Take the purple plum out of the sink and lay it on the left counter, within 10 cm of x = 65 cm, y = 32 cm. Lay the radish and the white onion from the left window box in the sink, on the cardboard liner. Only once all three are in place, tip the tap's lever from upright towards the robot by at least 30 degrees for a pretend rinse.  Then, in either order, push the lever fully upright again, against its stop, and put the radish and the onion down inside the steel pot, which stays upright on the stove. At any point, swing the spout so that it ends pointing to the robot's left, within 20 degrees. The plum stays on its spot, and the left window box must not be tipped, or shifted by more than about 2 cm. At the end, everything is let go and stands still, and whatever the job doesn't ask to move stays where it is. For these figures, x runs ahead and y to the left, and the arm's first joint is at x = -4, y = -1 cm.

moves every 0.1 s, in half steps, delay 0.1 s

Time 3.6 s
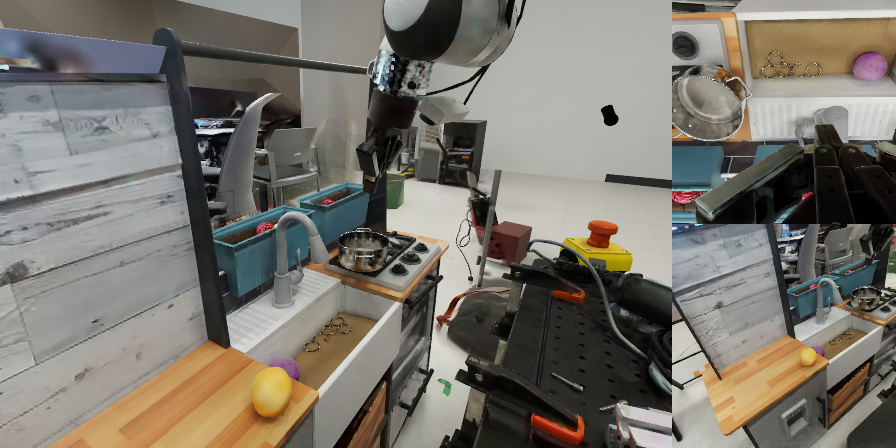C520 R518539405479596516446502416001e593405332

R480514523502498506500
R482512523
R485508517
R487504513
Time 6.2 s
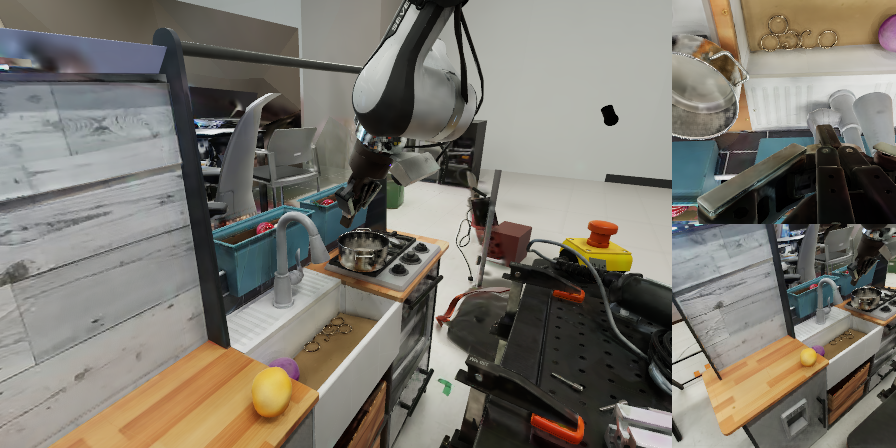C520 R506562418468592522444500417000e582425348

R455558507504502506500
R453546481504500504500
R451526452
R453512434
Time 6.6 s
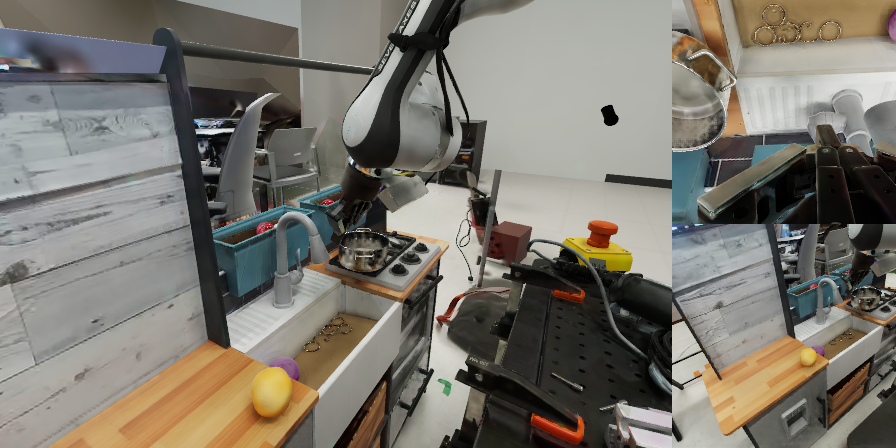C520 R501570417466591523444500417000e579432350

R453502424
R457496423
R469496434
R476494444
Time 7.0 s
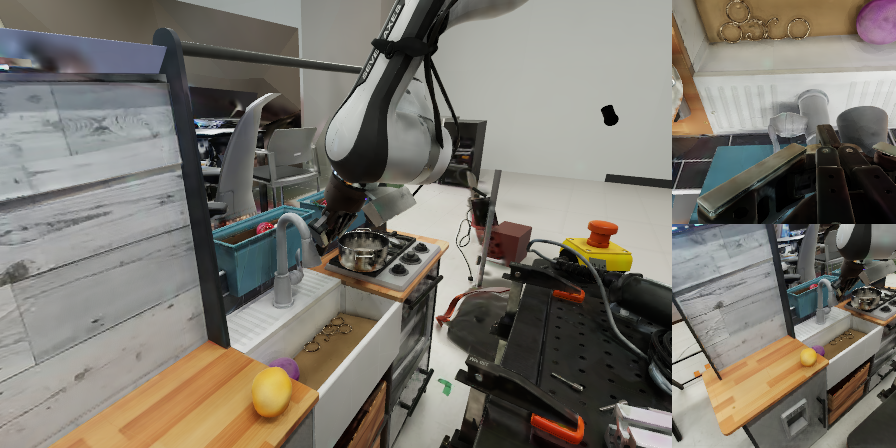C520 R494571408464590523445499417000e574434347

R479494454
R479492458
R476492464
R474492466
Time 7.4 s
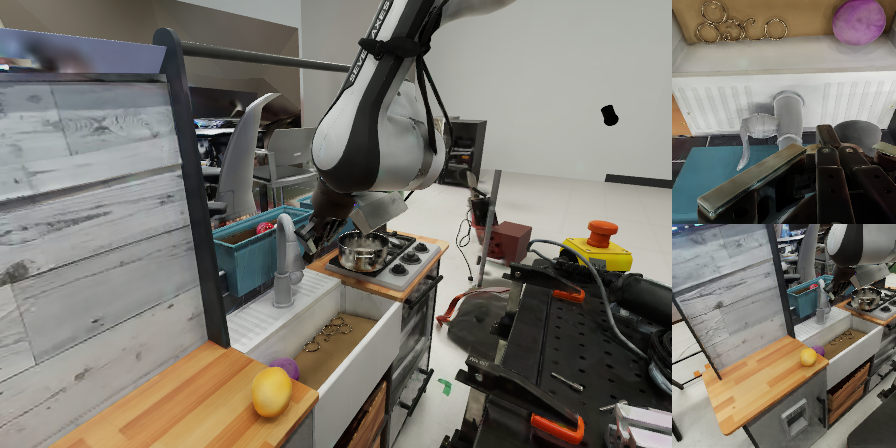C520 R488572400464591523445499417000e570434341

R470492472
R466492475
R455494479
R447496480
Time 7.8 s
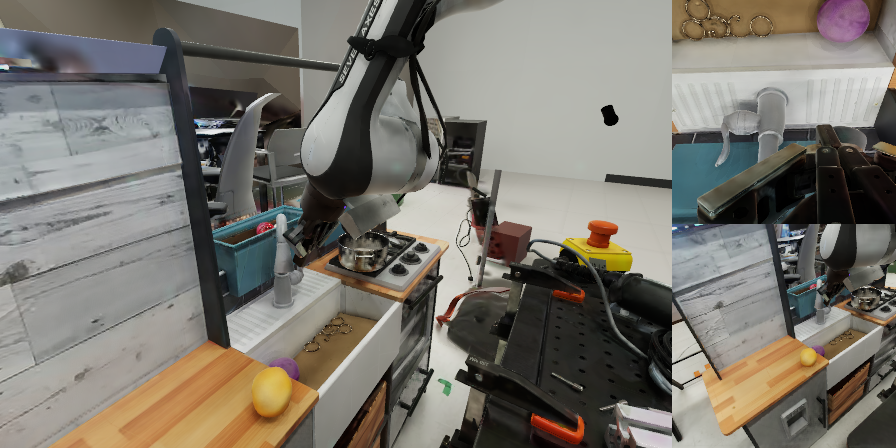C520 R484571397464590524444500417000e567434337

R443500486
R445502490
R452504495
R462504499
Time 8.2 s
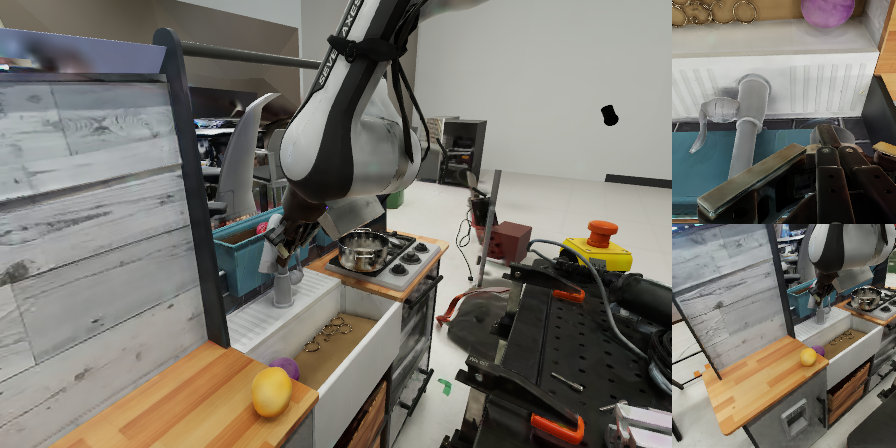C520 R476570394464590524444500417000e564436333

R468504502
R474504502
R474502500
R476502500
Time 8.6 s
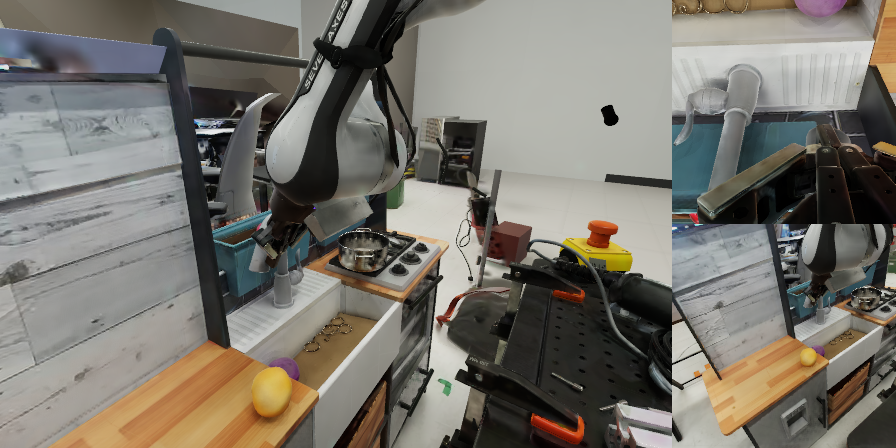C520 R473570395464590524444500417000e562438332

R476502500
R480502499
R486502499
R492502497
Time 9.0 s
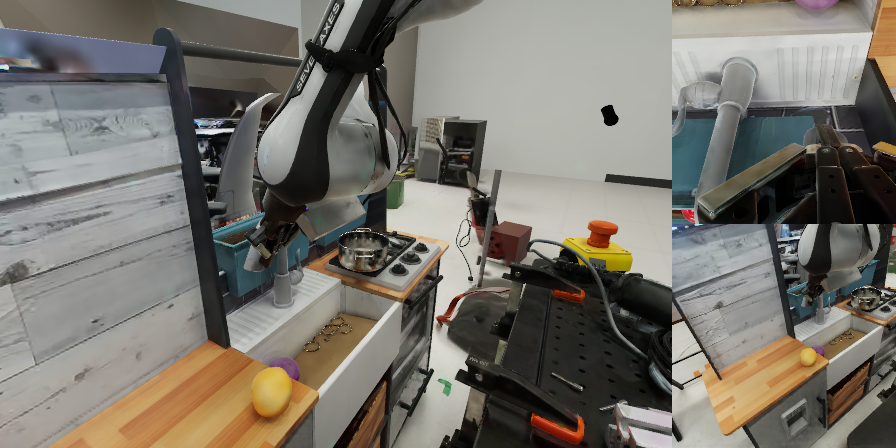C520 R470571395463590524444500417000e561440332

R496502498
R496500496
R498500496
R496498496
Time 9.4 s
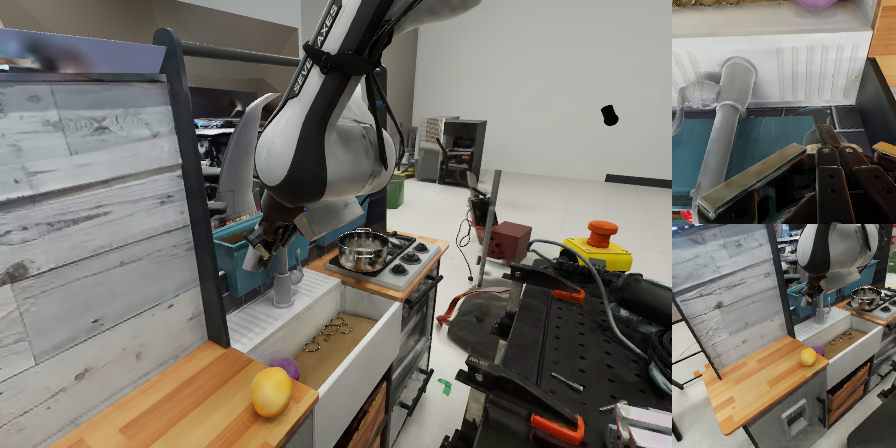C520 R470571395464590524444500417000e561440331

R498500496
hold
hold
R504502502
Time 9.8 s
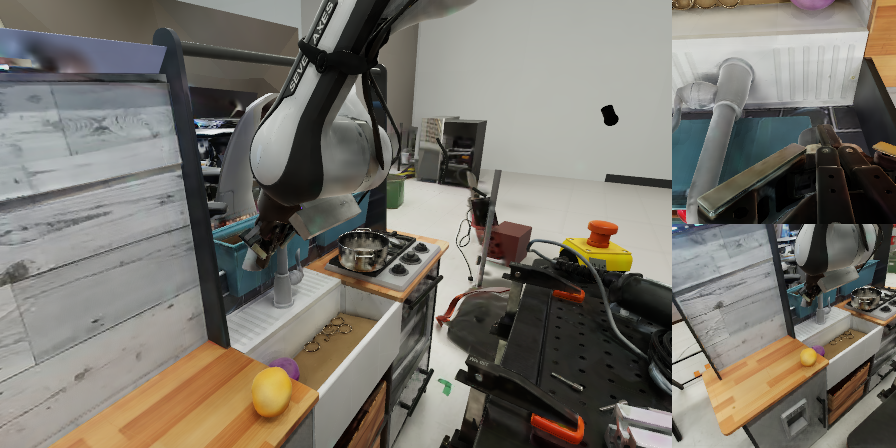C520 R469571394465591524443500418000e560440330

hold
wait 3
R513504491
R527508482
R538534471490498499514
